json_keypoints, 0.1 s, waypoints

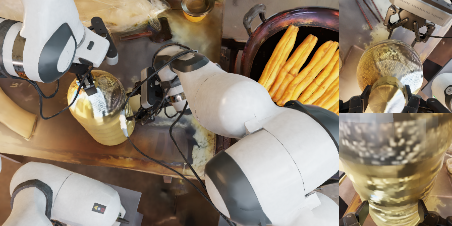R 324 233 168, -24 78 -58, 95 30 1, 82. L 298 314 364, -2 1 -100, -76 -65 1, 59. Camera -4 3 1106, 34 9 -94, 25 -97 0
{"right": {"points": [352.9, 140.0, 238.3, 275.5, 217.9, 168.0, 372.6, 248.6, 168.8]}, "left": {"points": [300.5, 312.3, 483.7, 268.3, 288.0, 363.9, 328.6, 339.2, 363.5]}}

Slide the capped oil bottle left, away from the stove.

{"right": {"points": [340.3, 186.8, 231.0, 262.6, 267.0, 163.8, 360.3, 296.2, 163.0]}, "left": {"points": [280.1, 341.9, 523.2, 276.5, 329.2, 402.3, 305.3, 356.2, 405.1]}}
